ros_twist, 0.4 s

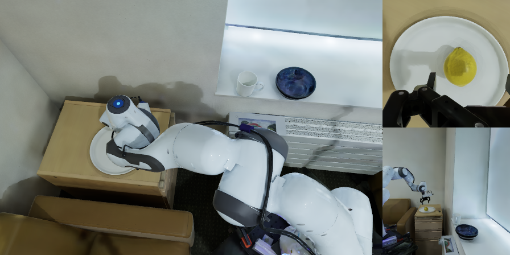R 711 254 327, 14 4 -99, -92 38 -12, 84. Camera 205 331 1321, 35 -28 -89, -64 -77 -1

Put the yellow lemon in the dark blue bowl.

twist: {linear: {x: 0.013, y: 0.026, z: 0.003}, angular: {x: 0.01, y: -0.02, z: 0.08}}
gripper: {position: 0.085}
